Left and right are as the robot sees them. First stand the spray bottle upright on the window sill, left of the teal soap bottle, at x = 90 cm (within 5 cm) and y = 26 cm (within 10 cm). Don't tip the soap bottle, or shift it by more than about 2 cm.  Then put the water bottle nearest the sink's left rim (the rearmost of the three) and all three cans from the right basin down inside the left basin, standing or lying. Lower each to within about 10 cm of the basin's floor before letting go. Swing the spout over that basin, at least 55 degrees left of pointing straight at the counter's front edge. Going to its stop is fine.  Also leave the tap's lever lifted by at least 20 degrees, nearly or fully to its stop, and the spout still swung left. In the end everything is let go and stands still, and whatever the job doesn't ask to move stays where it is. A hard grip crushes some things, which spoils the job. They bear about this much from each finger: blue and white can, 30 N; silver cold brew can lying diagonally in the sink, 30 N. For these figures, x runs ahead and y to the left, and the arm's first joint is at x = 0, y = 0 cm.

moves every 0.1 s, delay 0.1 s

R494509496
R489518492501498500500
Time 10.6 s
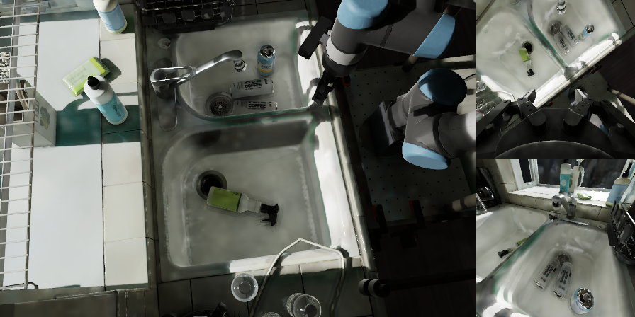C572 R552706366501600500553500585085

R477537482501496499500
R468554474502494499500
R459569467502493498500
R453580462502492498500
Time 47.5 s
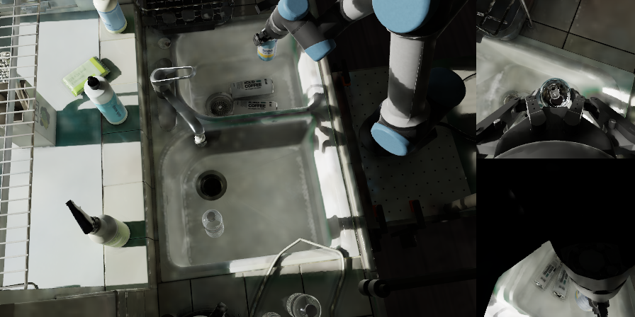C572 R523779451483594530588501547062

hold
R502492493
R503482486500502500500
R506463470500503499500
R509447455500504499500
R511437438500505499500
R514431426500506499500
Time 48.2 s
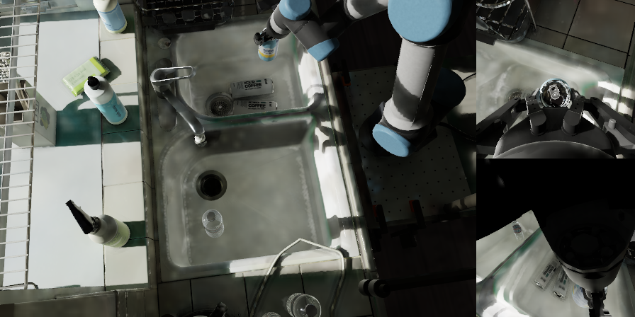C572 R524770445484594531589500545062

R515434414500507500500
R517439406500507500500
R518448399500506500500
R518456394500506499500
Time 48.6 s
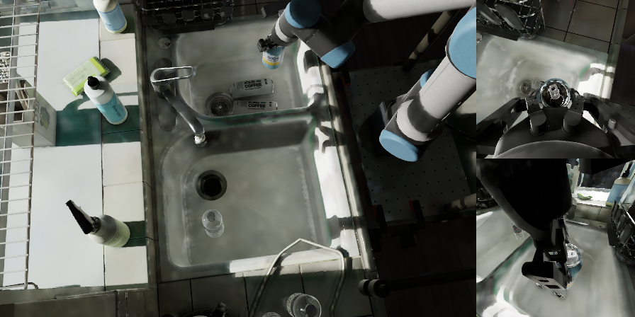C572 R528752421486594532592501539062

R518466390500506499500
R518473388500506499500
R519479386500506499500
R518483386500505500500
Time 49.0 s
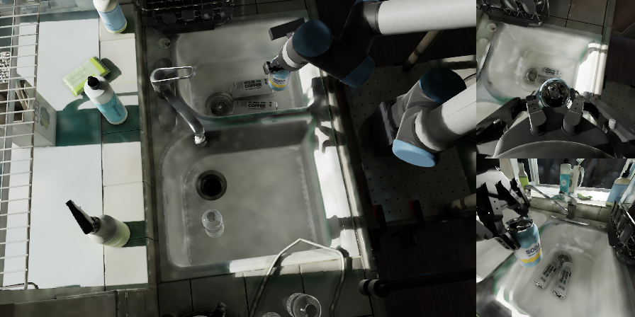C572 R532745394488594532594500534062

R518494386500505500500
R518504387500505500500
R517528397500505500500
R516549407500506500500
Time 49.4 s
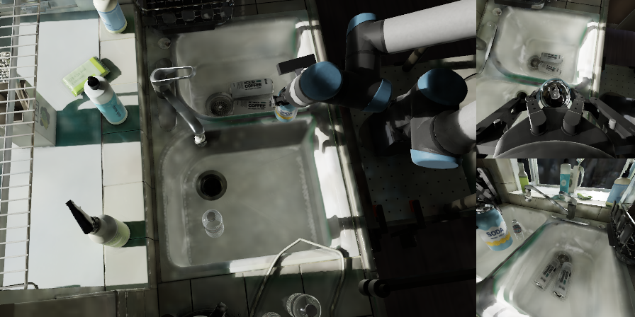C572 R535744371489594532595501530062

R514573429501505500500
R512592448501505499500
R510605468501504499500
R509612482501503499500
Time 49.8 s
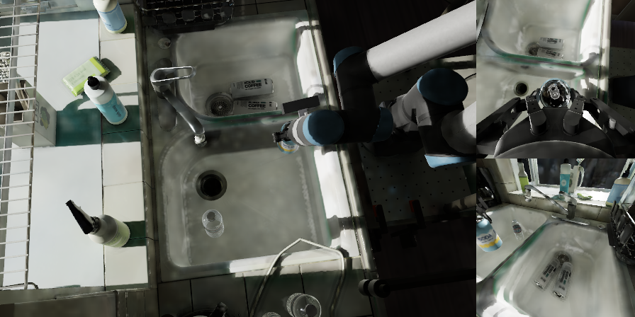C572 R538765354491594533597501526062

R509616492
R509618497500502499500
R509612500
R509606501500502499500
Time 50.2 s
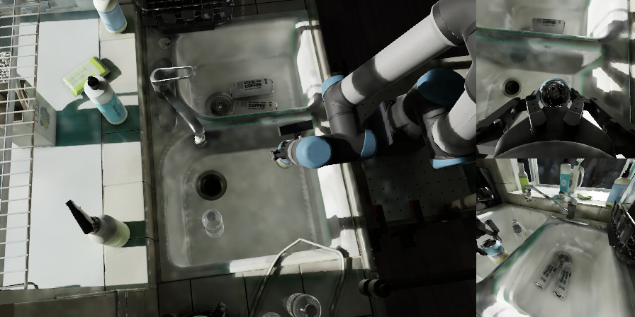C572 R538789352491594533597501524062

R508589501
R507575501
R506557501
R504543501
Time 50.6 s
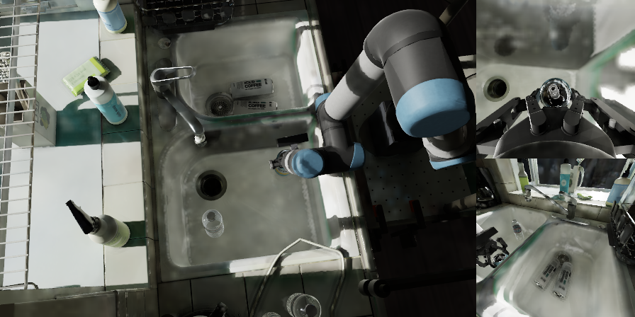C572 R540809352492594533597500523062

R503529500
R502518500
R502510500500500500513
R502506500500500500513
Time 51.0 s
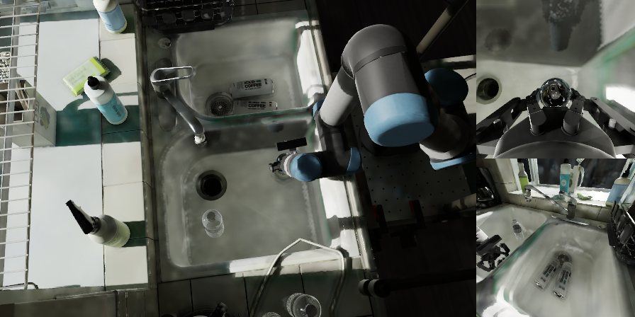C572 R540815352492594533597500523062

R502504500500500500513
R502503500500500500513
R502502500500500500507
R502501500
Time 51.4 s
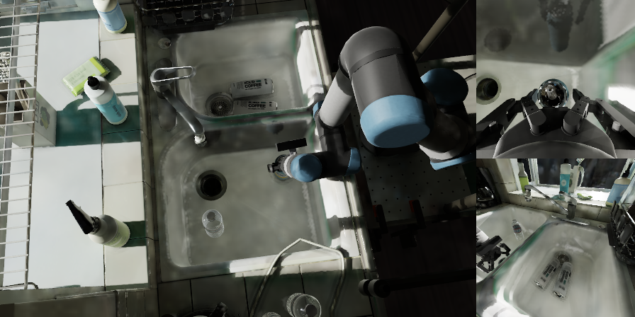C572 R540816352492594533597500522075

hold
hold
hold
hold
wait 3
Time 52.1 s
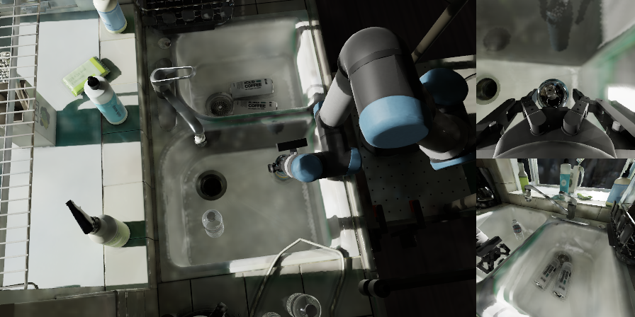C572 R541816352492594533597500522075

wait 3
R500488499
R500477497
R498453499500497498500
R497432501499494497500
R493414508498488494500
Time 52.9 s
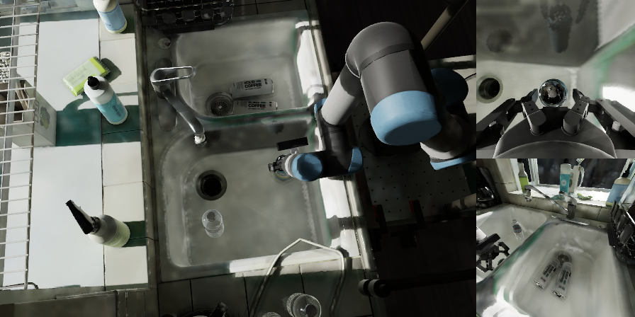C572 R540807352493594533597499525075

R490403515498484492500
R487398526497479490500
R485397535496475489500
R482406552494468487495
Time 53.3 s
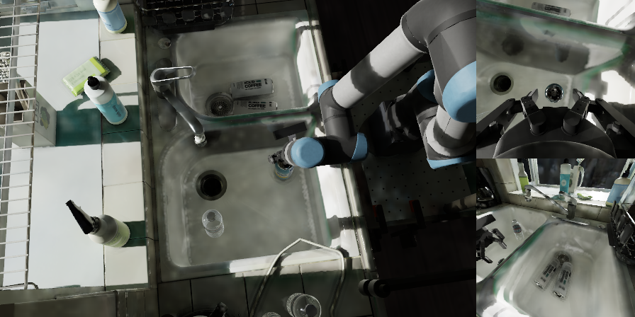C572 R537784357495595530591492540075

R481416567492462485495
R480437584491456483495
R480455596490452482490
R481477604488450483500
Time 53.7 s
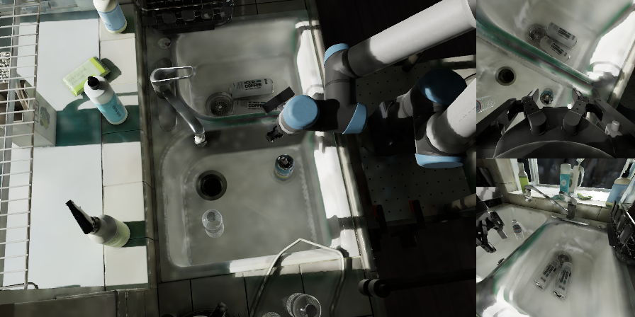C572 R533768372500597523574485565070

R481493609487449484500
R480513608487449485500
R479529607486450486504
R478549598487453488505
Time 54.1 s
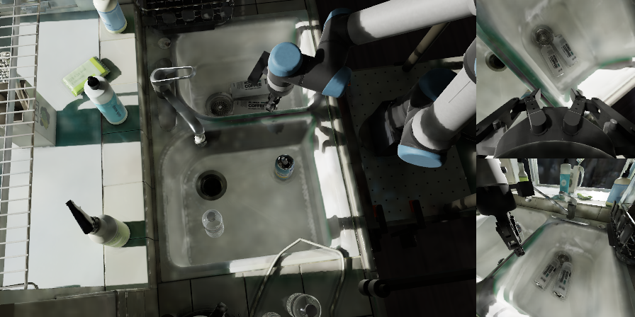C572 R527769400507599513534485593065

R477565589487456490505
R477578575488462492505
R477587563489467493500
R479585549491474495500
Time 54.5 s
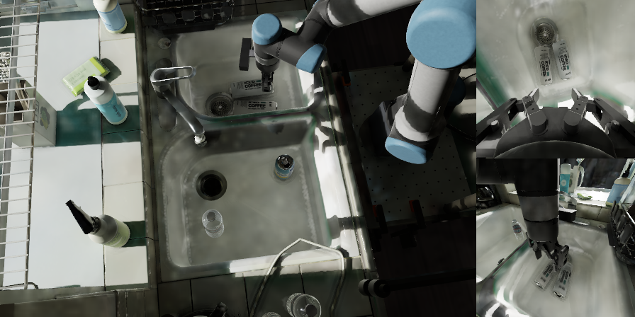C572 R522783417511599507504493600070

R481580538493479496500
R485565527495485497500
R488551519496489498500
R492534513498493499500
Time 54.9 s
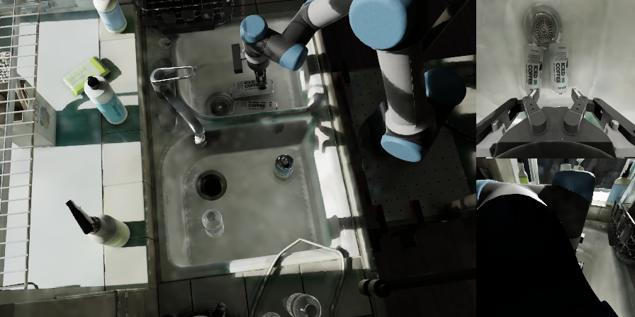C572 R518802425514599503486499599070

R495521508499496500500
R497512505
R498506504
R499504503
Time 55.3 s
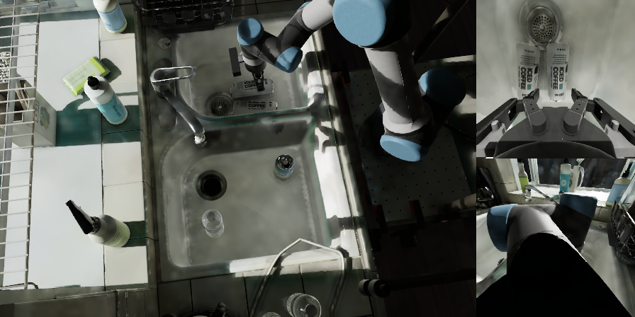C572 R517805426514599502483500599070

R499502503
R499502502
R499501502
hold
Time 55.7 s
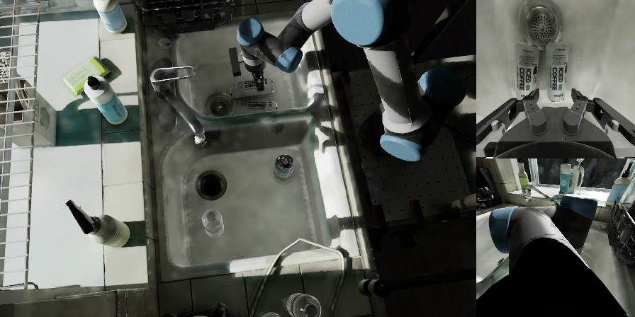C572 R517806427514599503483500599070

hold
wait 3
R495510499
R491521500500502500500
R490535500
